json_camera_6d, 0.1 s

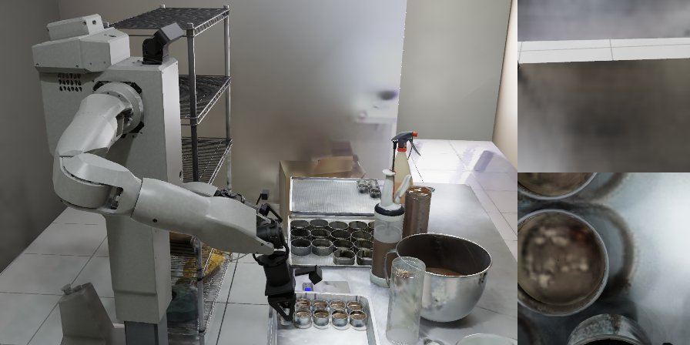R 72 343 1478, 25 91 32, -8 35 -93, 40. L 70 192 2219, 91 41 -2, -17 33 -93, 89. Camera 873, 0 -94 -34
{"right": {"position": [0.072, 0.343, 1.478], "rotation": [0.965, -0.207, -0.161, -0.081, 0.349, -0.934], "gripper": 0.040}, "left": {"position": [0.070, 0.192, 2.219], "rotation": [0.373, -0.853, -0.366, -0.165, 0.327, -0.931], "gripper": 0.089}}

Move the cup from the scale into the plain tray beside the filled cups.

{"right": {"position": [0.063, 0.357, 1.484], "rotation": [0.970, -0.187, -0.153, -0.080, 0.347, -0.935], "gripper": 0.000}, "left": {"position": [0.070, 0.192, 2.219], "rotation": [0.373, -0.853, -0.366, -0.165, 0.327, -0.931], "gripper": 0.089}}
